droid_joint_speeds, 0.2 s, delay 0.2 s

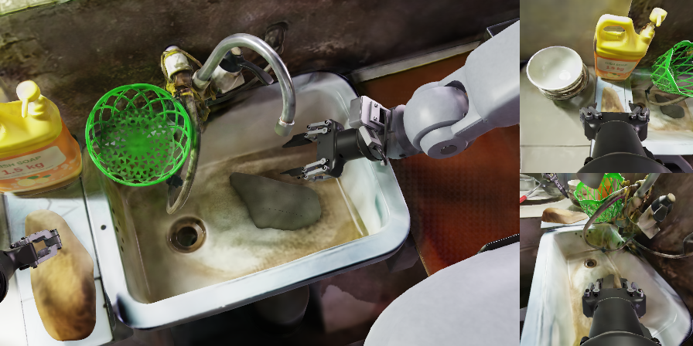R joints -150 -68 68 100 84 5 12, 449 58 165, 35 62 -70, 92 -37 13, 48. L joints 134 -18 -82 -109 -89 40 -6, 390 478 256, 51 -11 -85, 1 -99 14, 89. Camera 30 236 1101, 40 -12 -91, -30 -96 0

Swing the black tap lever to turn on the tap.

[0.06, 0.18, 0.01, -0.02, -0.31, 0.42, -0.14, 1.00, 0.34, 0.07, -0.24, 0.00, -0.09, -0.14, 0.01, 0.00]
